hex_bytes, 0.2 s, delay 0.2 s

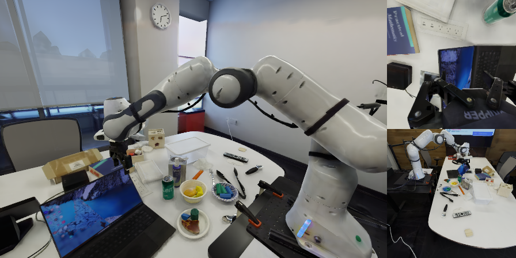R -325 448 638, -4 100 5, 80 6 -60, 88. Camera 657, 1 34 94, 100 -4 0

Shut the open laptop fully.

8047EC9268287F7805004
